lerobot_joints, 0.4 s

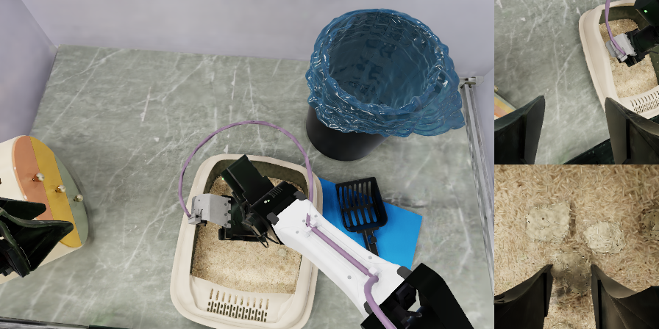R joints 44 119 82 -38 -18 -48, 284 7 22, -4 39 -92, 100 8 0, 39. L joints 24 55 73 -65 46 20, 227 281 308, 73 -47 -50, -38 -88 27, 59. Camera 156 -5 770, 34 3 -94, 8 -100 0
{"right_j1.pos": 44.0, "right_j2.pos": 118.8, "right_j3.pos": 82.2, "right_j4.pos": -38.2, "right_j5.pos": -18.1, "right_j6.pos": -48.2, "right_grip.pos": 45, "left_j1.pos": 23.9, "left_j2.pos": 55.3, "left_j3.pos": 72.8, "left_j4.pos": -64.6, "left_j5.pos": 46.0, "left_j6.pos": 20.3, "left_grip.pos": 69}

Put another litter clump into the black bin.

{"right_j1.pos": 43.7, "right_j2.pos": 118.3, "right_j3.pos": 83.4, "right_j4.pos": -39.5, "right_j5.pos": -18.5, "right_j6.pos": -48.4, "right_grip.pos": 0, "left_j1.pos": 23.9, "left_j2.pos": 55.3, "left_j3.pos": 72.8, "left_j4.pos": -64.6, "left_j5.pos": 46.0, "left_j6.pos": 20.3, "left_grip.pos": 70}
